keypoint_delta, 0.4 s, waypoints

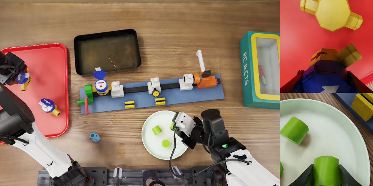R 136 877 152, -61 71 36, 50 -2 87, 28. L -442 799 327, -1 100 3, 52 -2 85, 46. Camera 906, 0 95 31, 100 0 0

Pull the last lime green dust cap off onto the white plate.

R499503498503499504491501486 L492546489491504472504497495
